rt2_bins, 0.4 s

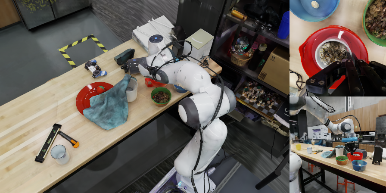R 472 -249 71, 0 -9 -100, -12 99 -9, 6. Camera -121 493 1246, 39 -42 -82, -73 -69 0

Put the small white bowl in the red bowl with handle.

0 128 128 128 128 128 128 249
